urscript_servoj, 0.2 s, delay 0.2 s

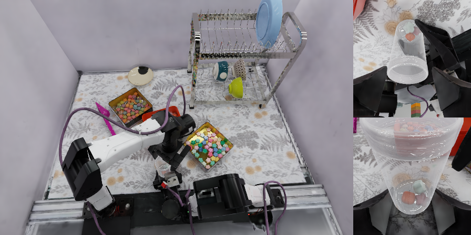R joints 94 129 43 74 81 13, 136 74 21, 97 24 -4, 24 -97 -1, 62. L joints -57 98 82 -74 0 -18, 142 68 118, -1 1 -100, -61 -79 0, 76. Camera -88 26 831, 52 -2 -86, -5 -100 -1
servoj([1.6486, 2.2556, 0.7576, 1.2848, 1.4091, 0.2283]) # right
rq_move(83) # right
servoj([-0.9967, 1.7172, 1.4331, -1.2964, 0.0060, -0.3221]) # left
rq_move(45) # left

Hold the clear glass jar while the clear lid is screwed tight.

servoj([1.6477, 2.2575, 0.7547, 1.2852, 1.4077, 0.2264]) # right
rq_move(0) # right
servoj([-0.9618, 1.6797, 1.6763, -1.5430, -0.0029, -0.3360]) # left
